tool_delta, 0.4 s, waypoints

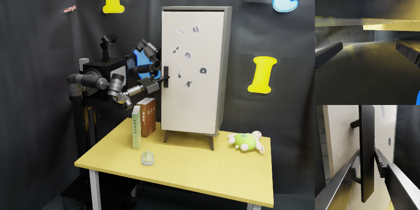R 59 451 1754, 88 -27 40, 41 0 -91, 23. L 129 482 2177, 74 62 -25, -57 78 24, 92. Camera 974, 0 34 94, 100 0 0

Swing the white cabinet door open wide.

R504524489501498501499 L500500500500500500500
